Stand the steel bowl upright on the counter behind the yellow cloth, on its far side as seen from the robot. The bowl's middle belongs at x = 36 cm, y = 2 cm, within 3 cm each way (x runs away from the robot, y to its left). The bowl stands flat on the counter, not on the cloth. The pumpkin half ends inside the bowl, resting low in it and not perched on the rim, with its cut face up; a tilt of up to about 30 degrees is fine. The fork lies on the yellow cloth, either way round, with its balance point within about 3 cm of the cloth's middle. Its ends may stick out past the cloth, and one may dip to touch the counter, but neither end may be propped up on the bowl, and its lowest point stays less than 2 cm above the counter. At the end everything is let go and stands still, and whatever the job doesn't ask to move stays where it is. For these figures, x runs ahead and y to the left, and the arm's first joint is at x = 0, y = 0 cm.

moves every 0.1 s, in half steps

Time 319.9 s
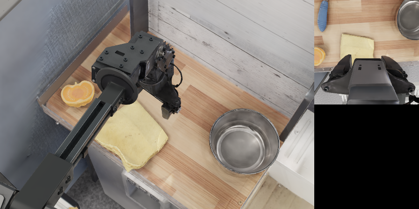C566 R494676331503600500424502566052

R493514525500506500492
R485532551498514502493
R482538557498514502495
R478540560498512502500
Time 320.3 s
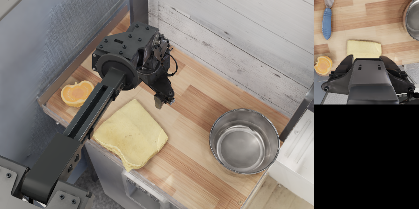C566 R492680338502600499431502572045

R479538564500514502500
R478536560500512502500
R478538560500512502500
R479540564500514502500
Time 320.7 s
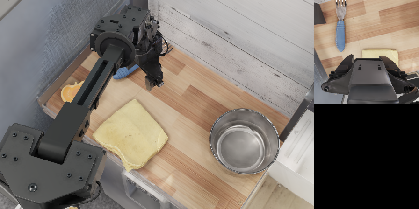C566 R489686349501600500439501579044

R478538560498512502500
R481538551498512502500
R482536545500510502500
R485534538500508500500
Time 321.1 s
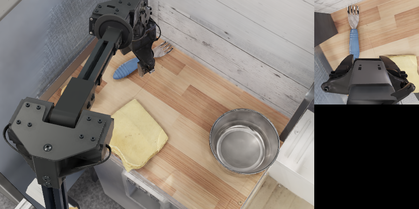C566 R487692359500600500445500583044

R486530530500508500500
R489522522
R494522513500504500500
R495522509500506500500
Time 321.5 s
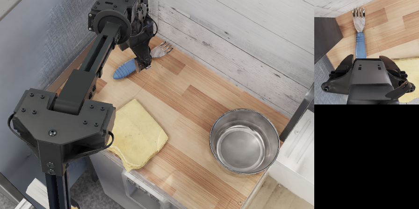C566 R486695362500600500448500585044

R495524505
R495524505498504502500
R492524503
R494524503498504500500
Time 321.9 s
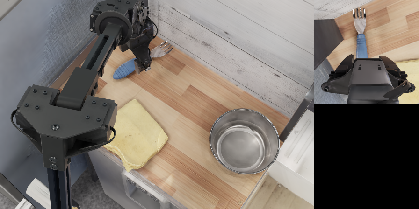C566 R486698363500600501450499586044

R494520503
R494516501
R494510501
R494508501
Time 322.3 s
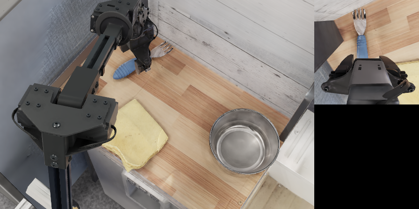C566 R486699363500600501450499587044

R494508501
R494510499
R496506501
R498504500
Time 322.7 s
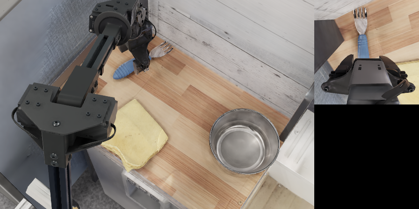C566 R485700364500600501450499587044

hold
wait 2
R498506500
R498512500
R498512500
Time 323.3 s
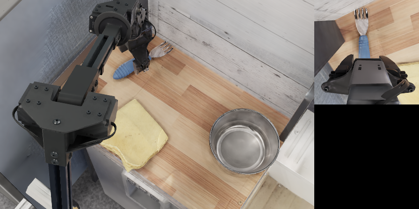C566 R485701364500600501451499587044

R496512499
R496514499
R495512497
R495514497498498500500
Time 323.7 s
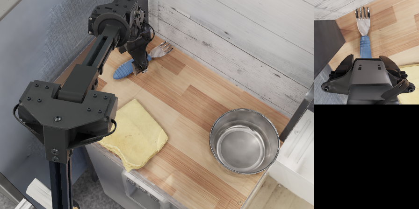C566 R484703365500600502450498587044

R497514496
R497514494
R497516496
R497516496
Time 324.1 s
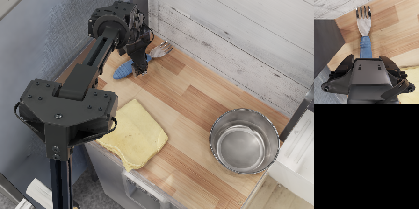C566 R484705365500600502450498587044

R499514496
R499514494
R499514496
R499514496
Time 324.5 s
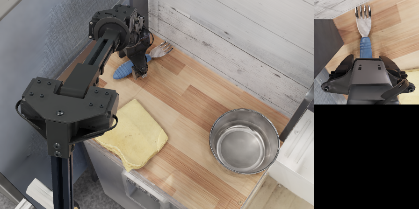C566 R484707365500600502450499587044

R499514496
R499516496
R499514494
R499514494
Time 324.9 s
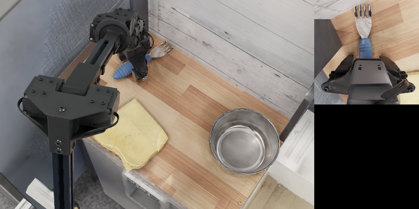C566 R484710365500600502450499587044

R499516496
R499514496
R499506496
R500500500500500500500
R500500500
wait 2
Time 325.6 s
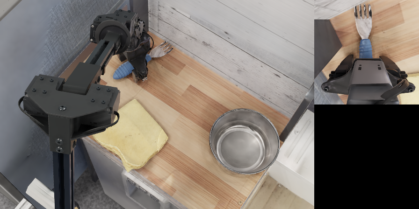C566 R484710365500600502450498587044

R502500498498500500465
R500496498498500500465
R500496498500500500477
R502496500500500500485
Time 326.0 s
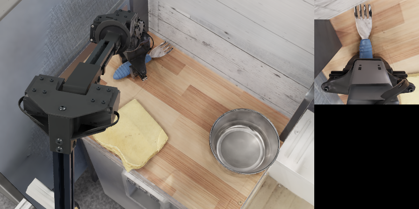C566 R484710365500600502450498587025

R502496500500500500485
R500498498498500500485
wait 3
R500476500
R500454500
R500426486
R499398478504502499490
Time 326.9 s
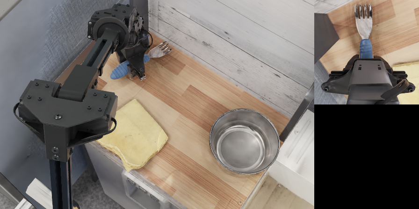C566 R483702362499600498450501587025

R499420464506518497490
R501460447504534497490
R497488436500538500490
R499492436500538500490
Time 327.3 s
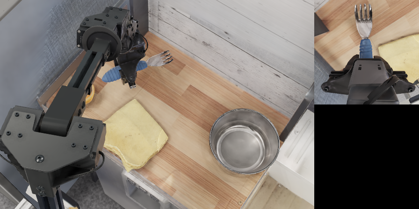C566 R481694352499600500471500596025

R499490437502538500490
R499492437500540498490
R501492437502540498490
R504492439502538498490
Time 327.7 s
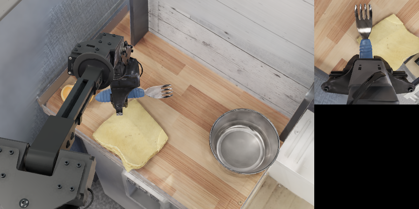C566 R480693340499600500498500600025

R505494461502524498490
R506502469502520498490
R505510467502524498490
R505510465500526498490
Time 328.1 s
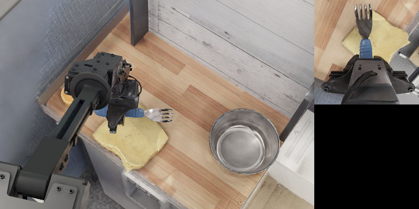C566 R479694334499600500515500599025

R505504479500514498490
R507510491500510500490
R508514497502512498490
R506516497502514500490
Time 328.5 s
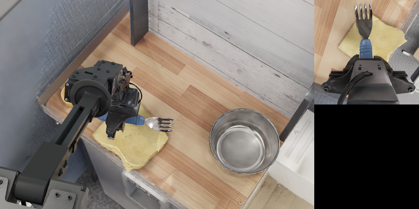C566 R480695332500600502523498597025

R505516495500512500490
R505518495498512500490
R503518495498512498490
R504518497500512498490
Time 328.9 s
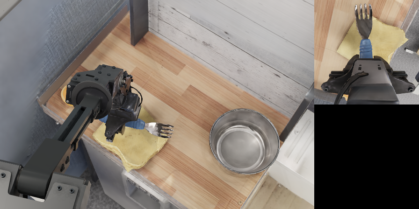C566 R480698332500600502530498595025

R503512495498506500490
R504504497
R504502497
R504502497
R504502497
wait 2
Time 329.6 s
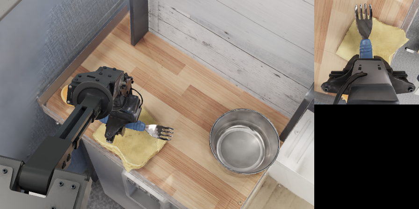C566 R480699332500600502532498595025

hold
hold
hold
R502510498
R502516500
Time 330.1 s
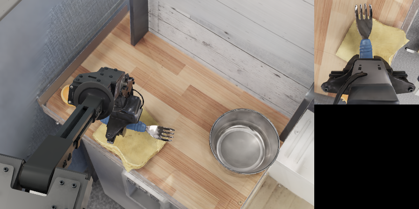C566 R481700332500600501532499595025

R502520498
R502518500
R504516499
R502516498
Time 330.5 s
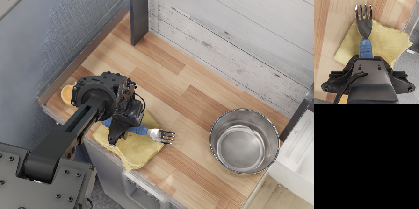C566 R481704332501600501533499595025

R502516498
R500512500
R500506500
hold
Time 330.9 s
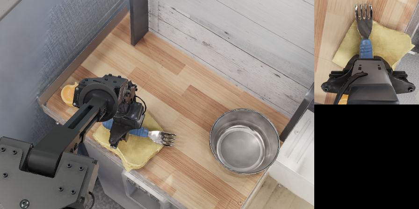C566 R481705332501600501532499595025

hold
hold
R500498500502500500514
R500496500500500500511
R500496500500500500508
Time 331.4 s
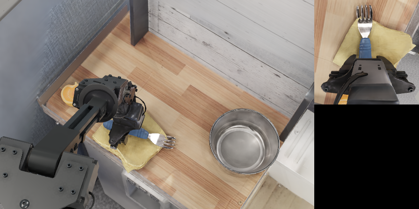C566 R481705332501600501532499595035

hold
hold
hold
hold
R500476500
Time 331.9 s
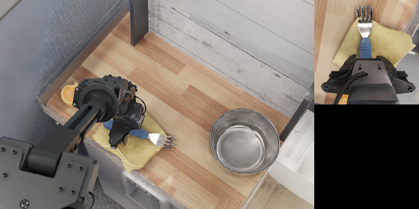C566 R481705331501600500532500595035

R500454500
R529432508498484500500
R561418516494468501500
R580444521496472499500
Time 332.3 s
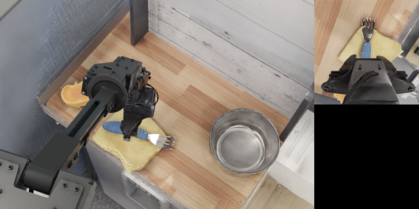C566 R488694331499600495517505598035

R579476519498478498500
R577492513494480499500
R556498508494488499500
R556496510494488499500
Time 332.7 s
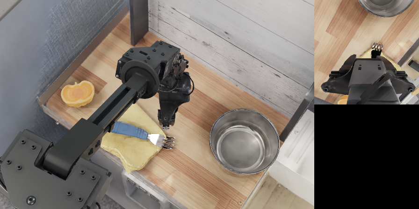C566 R501691334501600493503507600035

R564496511492480501500
R579496513494480499500
R558498508496486499500
R556498508494486501500
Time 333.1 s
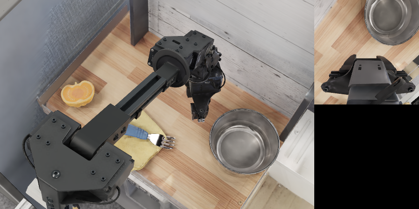C566 R513690336502599489489511599035

R558498510492482501500
R560500510494486499500
R549500507494488499500
R537498505496490501500
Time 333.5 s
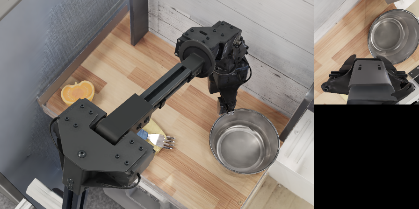C566 R523690338503599486478515596035

R525508503498492500500
R514514500498494498500
R512518498496494499500
R510516501498494498500
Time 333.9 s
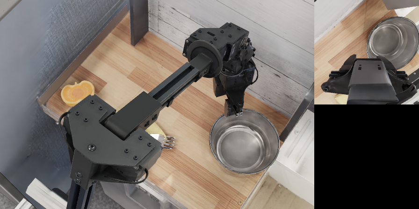C566 R525693337503599483474517595035

R510516501500494500500
R510514499500494500500
R508514499498496498500
R506510499
